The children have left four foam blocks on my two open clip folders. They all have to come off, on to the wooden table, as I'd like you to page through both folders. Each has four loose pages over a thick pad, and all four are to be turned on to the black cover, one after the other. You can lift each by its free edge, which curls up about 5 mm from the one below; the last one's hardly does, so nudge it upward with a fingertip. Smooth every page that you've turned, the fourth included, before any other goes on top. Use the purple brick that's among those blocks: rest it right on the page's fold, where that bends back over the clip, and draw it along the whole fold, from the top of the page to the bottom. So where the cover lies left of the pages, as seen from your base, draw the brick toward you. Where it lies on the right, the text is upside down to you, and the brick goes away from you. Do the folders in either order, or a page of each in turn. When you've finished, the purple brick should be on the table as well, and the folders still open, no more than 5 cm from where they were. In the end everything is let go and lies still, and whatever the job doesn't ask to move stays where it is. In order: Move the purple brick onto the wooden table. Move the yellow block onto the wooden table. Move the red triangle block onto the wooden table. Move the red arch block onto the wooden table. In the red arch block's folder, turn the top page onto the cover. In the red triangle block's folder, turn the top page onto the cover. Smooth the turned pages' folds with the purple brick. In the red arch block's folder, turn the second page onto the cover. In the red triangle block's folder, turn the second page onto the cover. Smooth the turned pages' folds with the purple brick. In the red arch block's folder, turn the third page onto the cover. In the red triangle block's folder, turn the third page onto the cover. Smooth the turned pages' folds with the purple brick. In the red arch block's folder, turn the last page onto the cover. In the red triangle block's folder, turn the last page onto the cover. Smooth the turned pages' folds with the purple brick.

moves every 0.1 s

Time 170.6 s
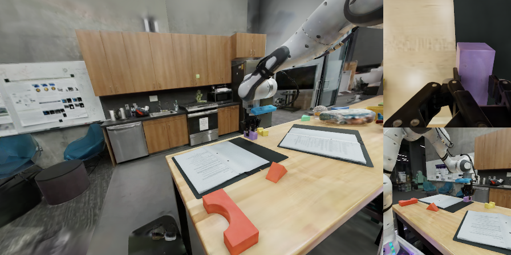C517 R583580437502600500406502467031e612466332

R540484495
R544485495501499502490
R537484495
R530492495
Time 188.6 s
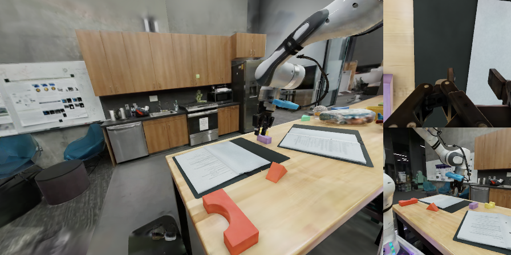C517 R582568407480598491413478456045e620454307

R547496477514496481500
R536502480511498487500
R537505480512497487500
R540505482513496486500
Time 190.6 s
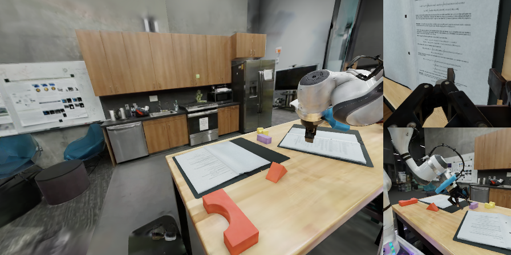C517 R638573395546579540444561444045e623452280

R502528490504498500500
R496528493502498503500
R491526496502499505500
R491524498502499505500
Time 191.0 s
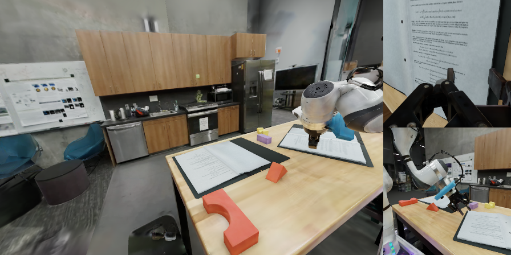C517 R641580394547577542446563445045e623451286

R491523499502499505500
R490521499501499505500
R490519499501499505500
R489515498501499505500
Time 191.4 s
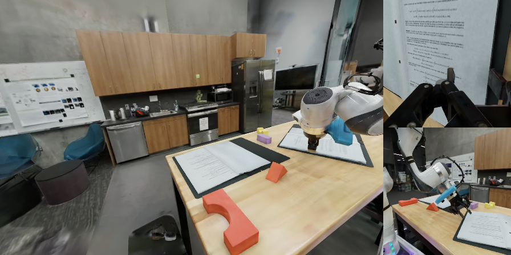C517 R641584395548577543446564445045e623452291

R490511499501499505500
R492509499501499505500
R492507499501499505500
R492506498501499505500
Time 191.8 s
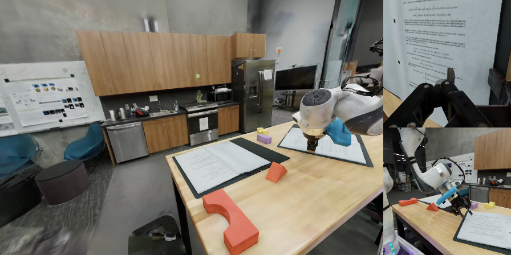C517 R642585396548577543446564445045e623452294

R492506497501499505500
R492506497501499505500
R491506496500499505500
R490506495500499505500
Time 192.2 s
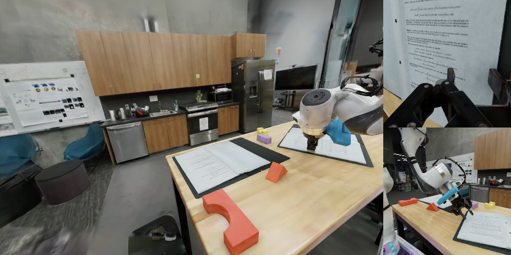C517 R643585397548577543446564446045e624452295

R490506494500499505500
R490506494500498505500
R490506494500499505500
R492505493500499504500
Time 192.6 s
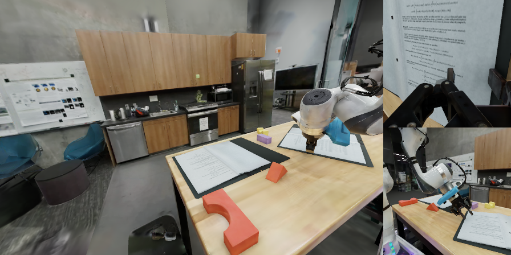C517 R641586397546578543445563445045e624452295

R495504493
R496504493
R497503494
R500499497
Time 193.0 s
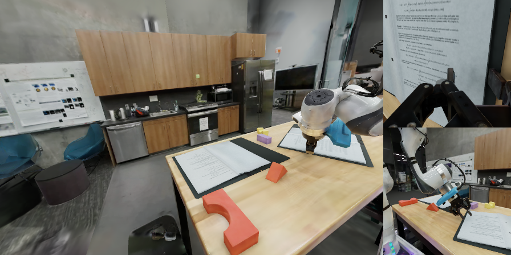C517 R640587396544579543444561445045e624452295

R500499498
R500499498
R500499498
R500499498
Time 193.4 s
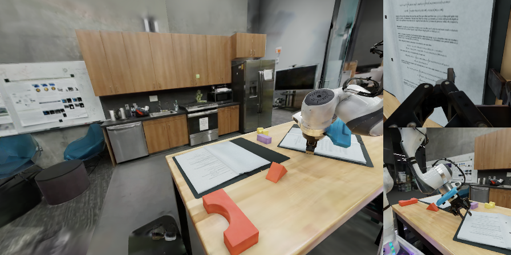C517 R640587396544579543444561445045e624452295

hold
hold
hold
hold
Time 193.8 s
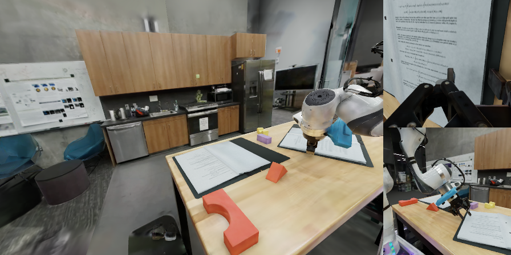C517 R640587395544579543444561445045e624452294

hold
R501498502500500500460
R501497502500500500460
R503492504500500500460
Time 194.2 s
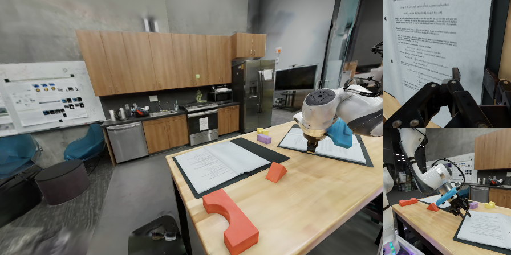C517 R640587395544579543443561445028e624452294

R504488507501500500467
R506483509500499499477
R507479511500499499486
R510461514498499501493
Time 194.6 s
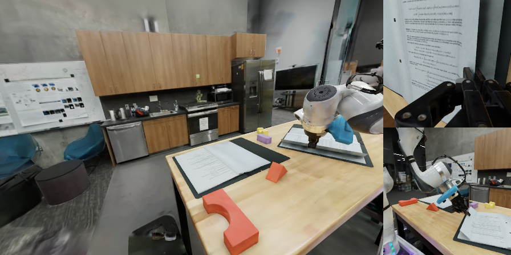C517 R642582397544578543443562446003e624452290

R511447514496499503500
R515438519493498506500
R523431525492497508500
R531434533488497511500
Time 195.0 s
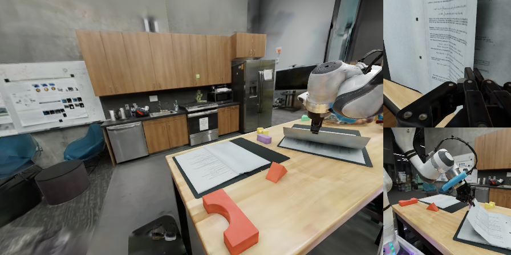C517 R647566402537585538437553443001e626452281

R535442537485497513499
R535457538483497513499
R533470539483498513499
R530481538484498511499
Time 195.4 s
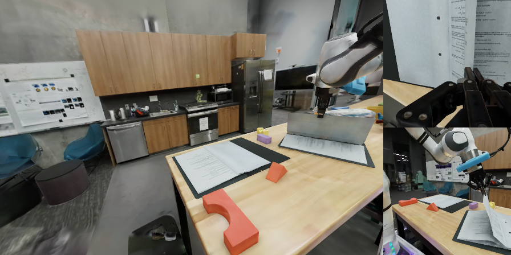C517 R658551410523593527431535437002e631452282

R531489540484498510499
R531493542484498510499
R531494541484498510499
R523497534488498506499
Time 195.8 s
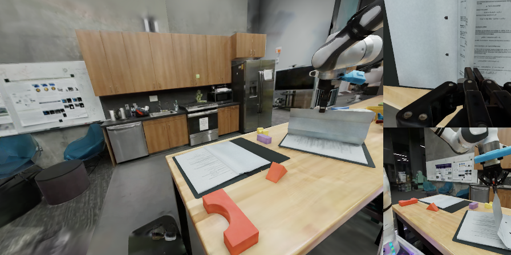C517 R666547418511598516428519433002e632452296

R520499532489497505499
R516502528490497505499
R515502525491497505499
R515501523492498504499
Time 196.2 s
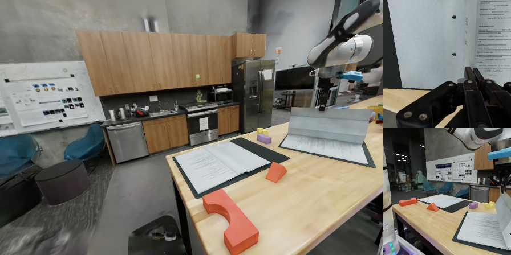C517 R671547424506599509427510432001e631454308

R512501521493498504499
R510502519494497503499
R508502517494497503499
R507503516494497503499
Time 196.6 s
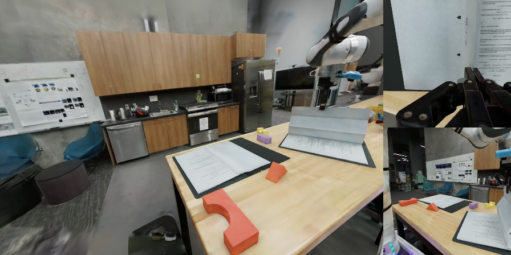C517 R674547427503600505427506432001e631456315

R507502515495498503499
R507503515495498503499
R504503513496498502499
R502503511496498502499
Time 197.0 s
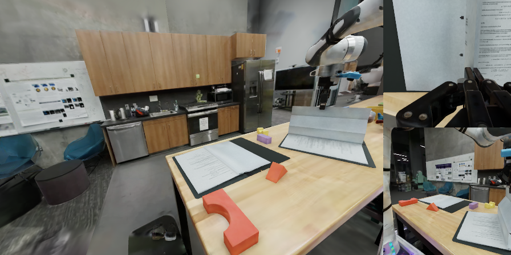C517 R676547429501600503427503432001e631458319

R500503509497498502499
R499502508497497502499
R498502507498497501499
R498502507498497501499
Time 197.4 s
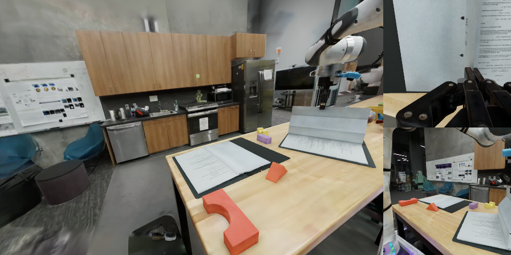C517 R677547430501600502427502431001e631459320

R498503507498498501499
R498502506
R498501504
R498500502
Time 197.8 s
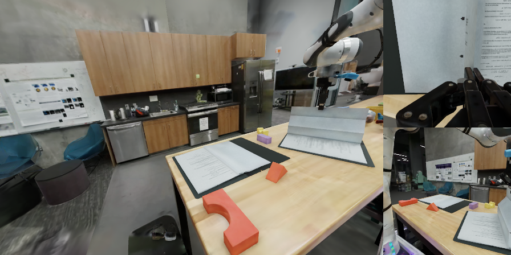C517 R677548431500600500428500430001e630460323

hold
R499499499
R500499498
R500499498
R500499498
R500499498
R499499498
R499499498
R499499498
hold
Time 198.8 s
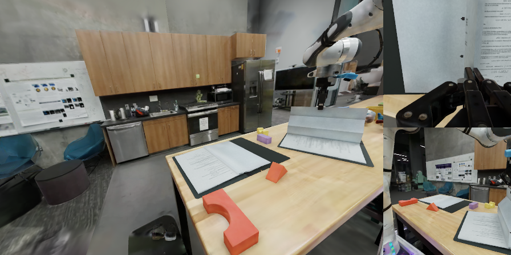C517 R676548432500600500429500430001e630460323

hold
hold
R512507504500500500540
R524514510500500500540
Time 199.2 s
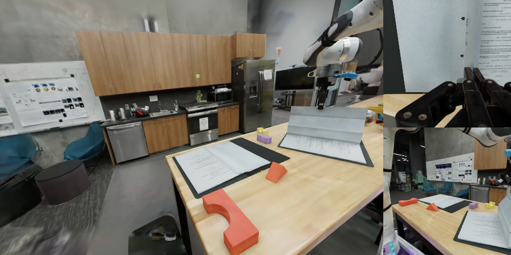C517 R677548432500600500428500430007e631460324

R535521516500499500540
R533520518500498499533
R536524522500498498525
R537527525500497498515
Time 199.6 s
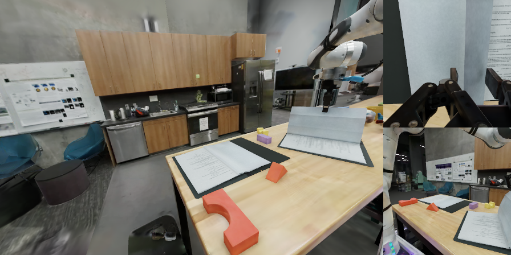C517 R685553433498600500428498431042e633463328

R541530528501497498507
R534524525501497497500
R535527523501498497500
R535530523501498497500
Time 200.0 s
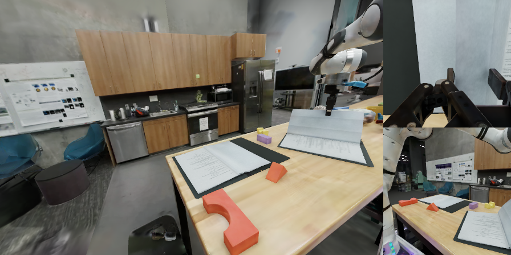C517 R694560436498600500428498431045e635468336

R538534523501498498500
R532528520501498498500
R532532518500498497500
R532536517500497497500
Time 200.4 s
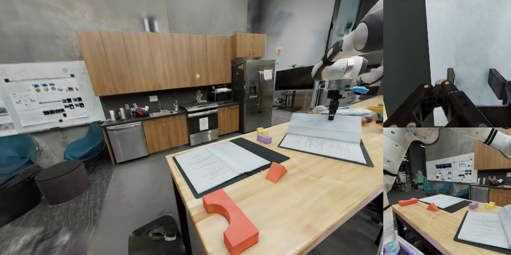C517 R702567438498600500428498431045e639474342

R533540517501497497500
R528533516501497498500
R532526523501498498500
R536518531501498498500
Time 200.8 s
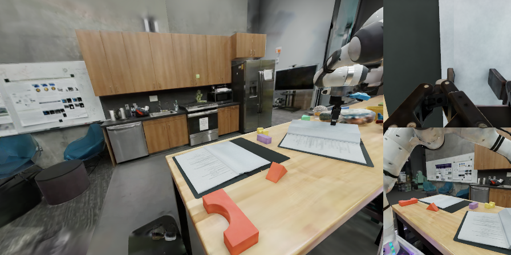C517 R709576441498600500428499431045e643480346

R539514538501498498500
R530492532500497498500
R519471526499498498500
R494470517499499499500
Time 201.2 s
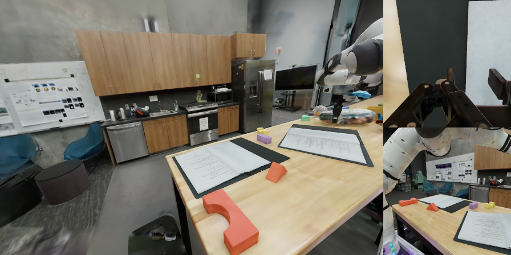C517 R717572447499600501428500431045e648487350

R474477510499501499500
R459490503499503499500
R465499499498503498500
R463504493498504498500
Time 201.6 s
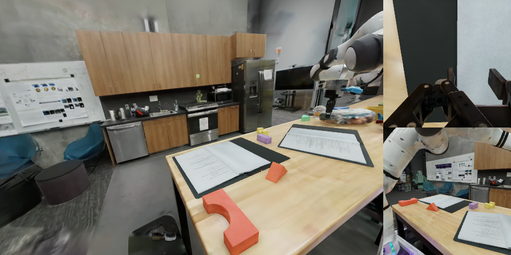C517 R707567450497600502427499431045e644484349

R463506490498505497500
R459507488499506497500
R468506489499505496500
R466505489499505496500
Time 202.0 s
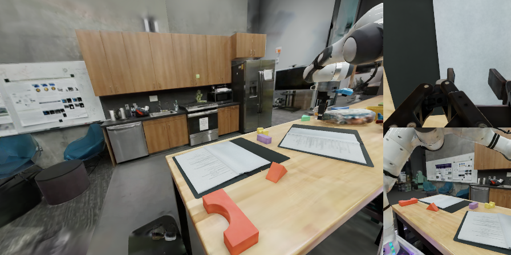C517 R695568449497600501424498435045e639479347

R464505488499506496500
R460506488500507496500
R470505489500505496500
R468505489500505497500
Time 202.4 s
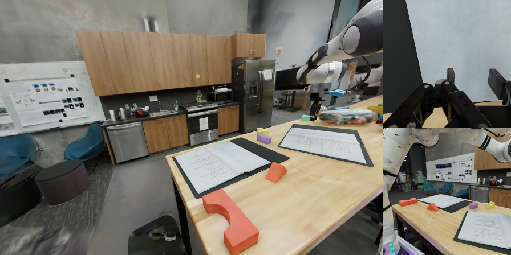C517 R683569448497600500421498438045e634474343

R466505488500505497500
R462505488500506496500
R470504491500505496500
R468504491501505496500
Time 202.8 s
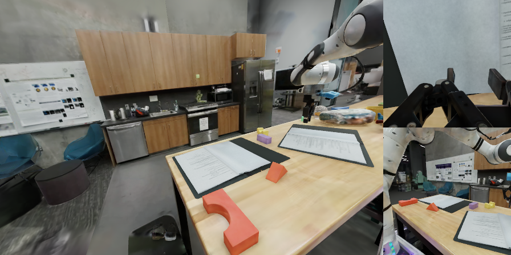C517 R672570446497600500419497442045e630471340

R466504491501505496500
R461505490501506496500
R470504491501505497500
R468504492501505497500
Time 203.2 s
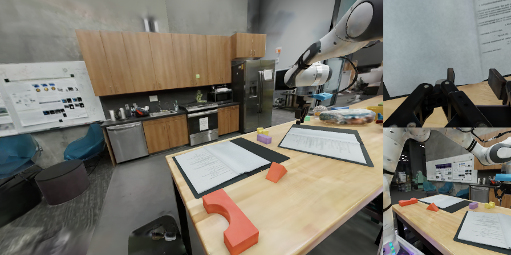C517 R660571444497600500416497446045e626468337

R467505492501505497500
R462505491501506496500
R471504493501505496500
R468504493501505496500
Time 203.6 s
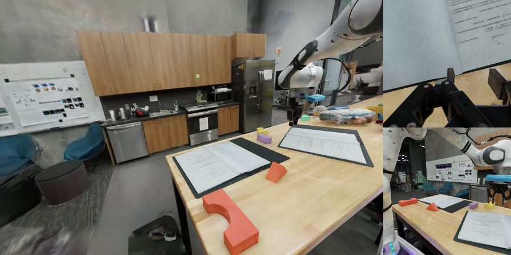C517 R648572442497600499414497450045e624466334

R467504493501505497500
R462505492501506497500
R472504494501505497500
R470504494501505496500
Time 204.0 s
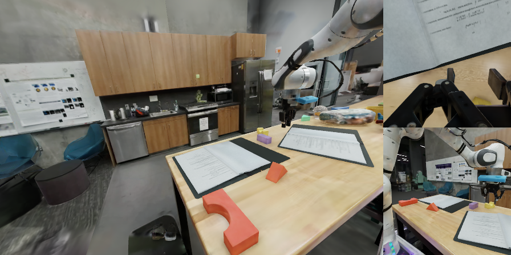C517 R637573441497600499411497454045e621464332

R468504494502505496500
R463505493502506496500
R471504494502505497500
R470504494502505497500
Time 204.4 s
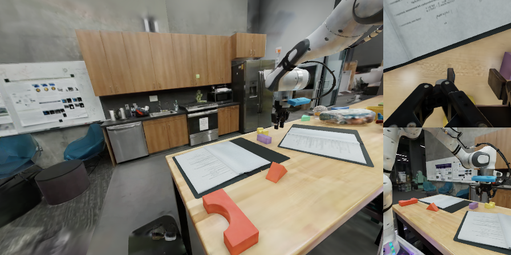C517 R625574439497600499409497458045e619463330

R468504494502505497500
R466505494502505497500
R472504495501504497500
R475504496501504496500
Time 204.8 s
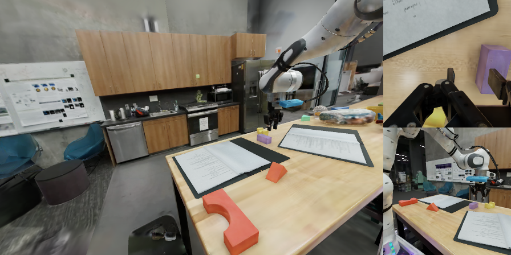C517 R614575438497600499408497461045e617463328

R480504498502504496500
R483504498502504497500
R486504498502504497500
R489503498502503497500
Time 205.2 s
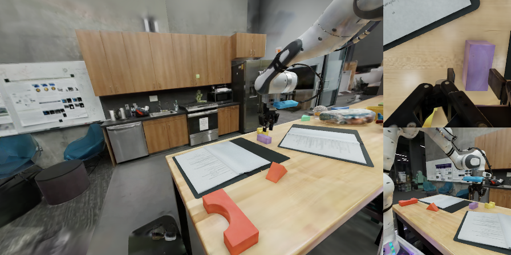C517 R607575437497600499407497464045e615463328

R492502499502503497500
R493502499502502497500
R494502500502502497500
R494503500502502497500
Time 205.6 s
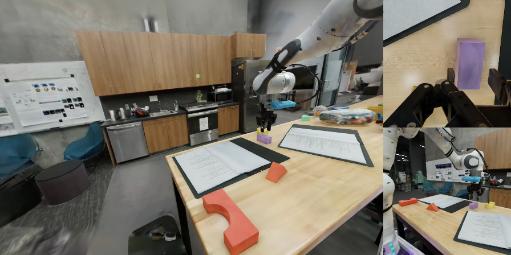C517 R604575436497600499406497466045e614463328

R494503500502502497500
R497503500502502497500
R500503501502501497500
R502503501502501497500
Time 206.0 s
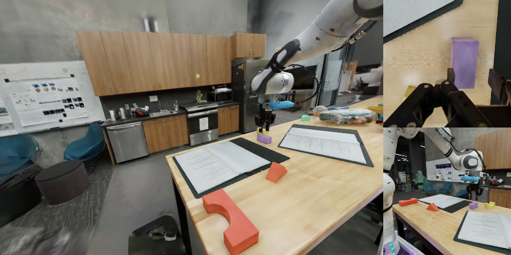C517 R602576436497600499406497467045e614463328

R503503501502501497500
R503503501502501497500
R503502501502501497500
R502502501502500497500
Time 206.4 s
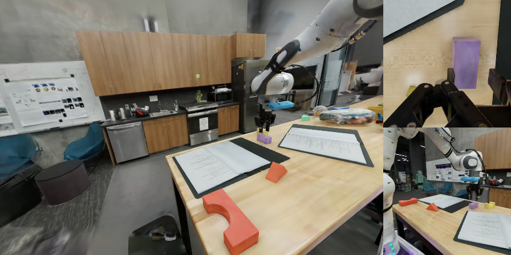C517 R602576436499600500406499467045e614463328

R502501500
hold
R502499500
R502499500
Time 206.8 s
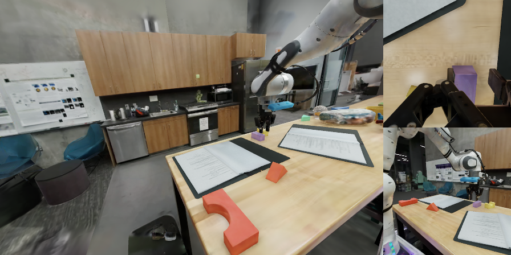C517 R603576436500600501406501467045e613462327

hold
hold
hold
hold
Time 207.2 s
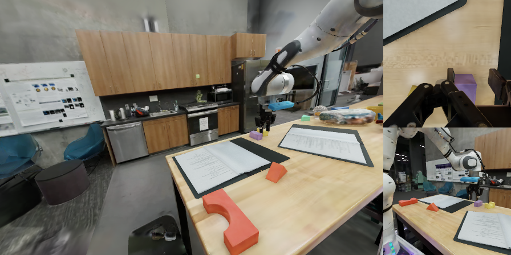C517 R603576436500600501406501467045e614462327

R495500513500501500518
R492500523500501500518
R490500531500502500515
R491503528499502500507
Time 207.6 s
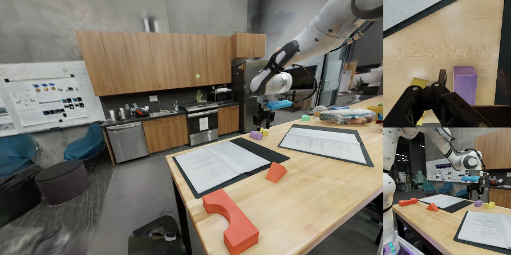C517 R602575440501600503405502468063e613463328

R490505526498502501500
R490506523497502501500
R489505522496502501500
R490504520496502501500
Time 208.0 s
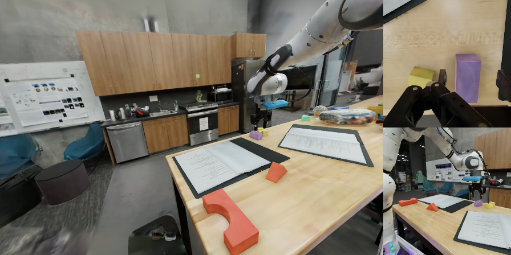C517 R601575445502600504405503469063e611466332

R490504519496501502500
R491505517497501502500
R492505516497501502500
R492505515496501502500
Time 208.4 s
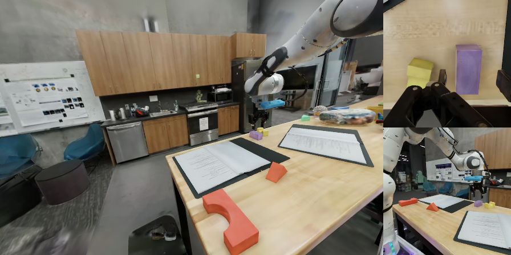C517 R599575449502600504405503469063e610468335

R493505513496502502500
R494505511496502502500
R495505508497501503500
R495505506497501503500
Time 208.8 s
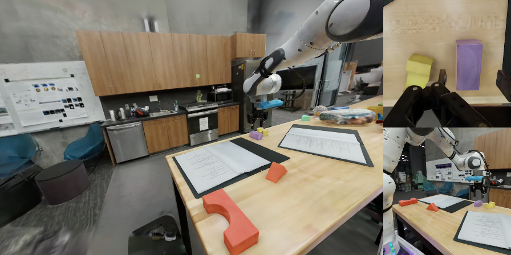C517 R599575451502600503405503469063e609470337

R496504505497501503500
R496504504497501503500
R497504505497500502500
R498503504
